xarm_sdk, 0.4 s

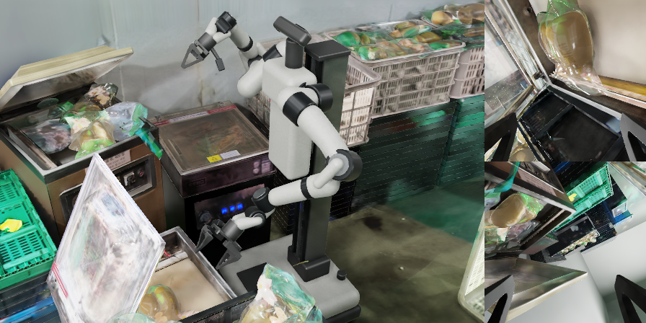R 320 -257 1144, 79 2 -61, 30 86 41, 89. L 475 289 760, 79 13 -60, -60 31 -74, 89. Base. Camera 893 1385 1916, -36 -74 -56, -90 44 0
right.set_servo_cartesian([319.8, -256.7, 1144.3, 146.3, 42.8, 136.7])
right.set_gripper_position(838)
left.set_servo_cartesian([475.0, 288.5, 759.8, -128.9, 18.8, -95.6])
left.set_gripper_position(843)
base.move(0.0, 0.0, 0.0)

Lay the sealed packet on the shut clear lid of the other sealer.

right.set_servo_cartesian([319.8, -256.5, 1144.2, 146.3, 42.8, 136.8])
left.set_servo_cartesian([504.3, 316.1, 738.7, -118.1, 11.7, -77.0])
